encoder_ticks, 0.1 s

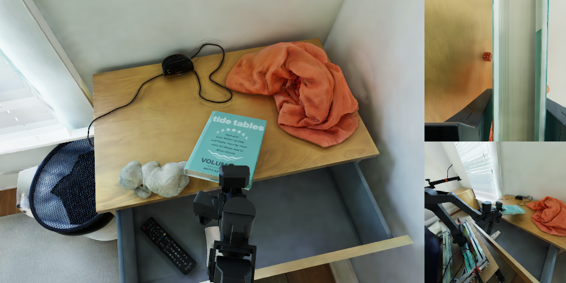R joints -10 93 25 49 -6 -92, 405 -56 105, 94 -6 -33, 33 -3 94, 20. Camera 155 2 753, 46 -2 -89, -6 -100 0
1930,3112,2335,2602,1978,1004,20

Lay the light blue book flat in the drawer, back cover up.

1924,3073,2340,2557,1976,1005,0
